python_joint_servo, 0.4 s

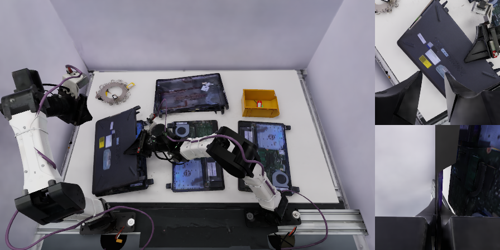R joints 57 128 77 32 -18 76, 252 238 101, 23 92 -30, 6 -32 -94, 2. L joints 20 82 98 -77 35 45, 300 334 305, 58 -40 -71, -56 -83 1, 36. Camera -165 -11 950, 53 0 -85, -4 -100 -3
right.servo_j([0.986, 2.238, 1.338, 0.564, -0.321, 1.328])
right.gripper.move(0.002)
left.servo_j([0.347, 1.432, 1.711, -1.341, 0.616, 0.781])
left.gripper.move(0.036)

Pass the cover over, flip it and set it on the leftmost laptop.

right.servo_j([0.991, 2.286, 1.323, 0.624, -0.325, 1.330])
right.gripper.move(0.000)
